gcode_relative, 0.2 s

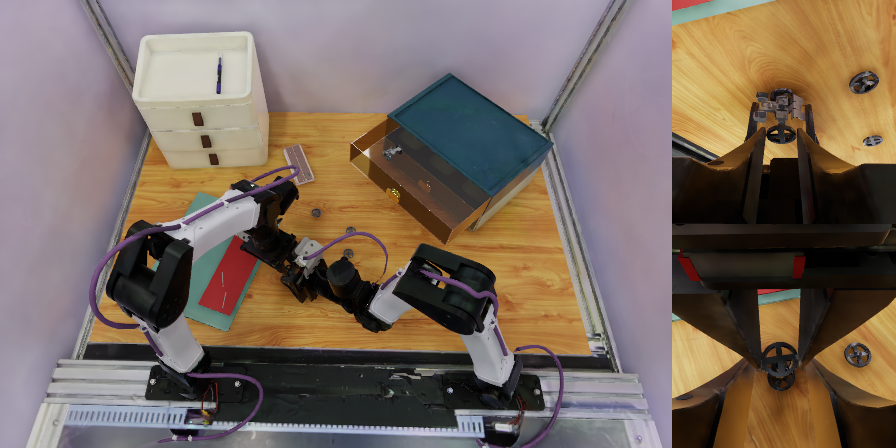R 244 127 34, 49 84 -23, 87 -50 0, 44. L 250 136 56, 1 0 -100, 87 -50 1, 24. Camera -164 1 957, 51 2 -86, 3 -100 -1

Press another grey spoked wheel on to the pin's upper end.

T1 G91 G1 X0.3 Y-0.1 Z-0.1 A0.0 B0.0 C0.0 S37.8
T2 G91 G1 X0.1 Y-0.3 Z-4.2 A0.0 B0.0 C0.0 S17.7
